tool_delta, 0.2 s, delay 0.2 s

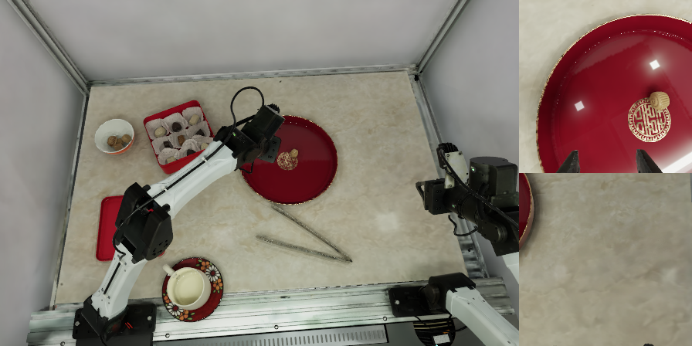R 398 720 280, -10 78 62, 99 1 15, 43. L 17 821 444, 24 84 49, 93 -4 -38, 39. Camera 927, 0 92 40, 100 0 0

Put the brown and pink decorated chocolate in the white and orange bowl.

R500500500500500500501 L501549517498510489499
